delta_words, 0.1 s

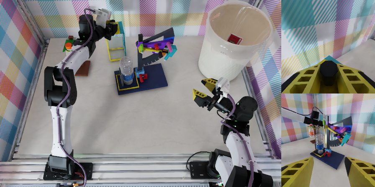R 221 704 436, -73 -4 68, 68 0 73, 54. L -143 726 819, 55 22 81, 83 -2 -56, 24. Camera 948, -1 87 50, 100 1 0

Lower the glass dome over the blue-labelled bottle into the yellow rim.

R up 2 near 1 tipaway 1 L left 2 up 35 near 6 tipnear 1 close 24
